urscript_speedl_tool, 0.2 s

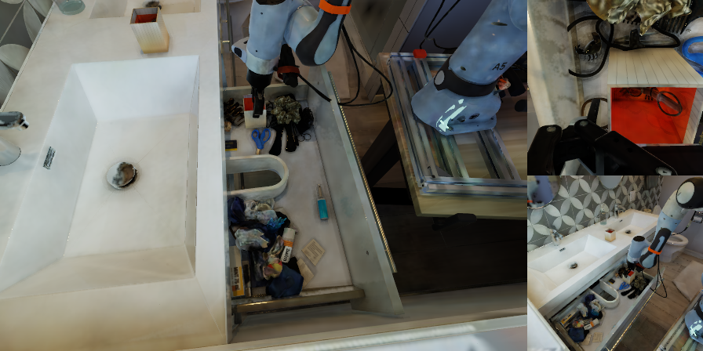R -28 626 574, -13 99 -1, 8 0 -100, 85. Camera 435, 0 89 45, 100 0 0

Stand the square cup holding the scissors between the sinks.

speedl(in_tool([0.000, 0.000, 0.000, 0.00, 0.00, 0.00]), a=5)
rq_move(12)
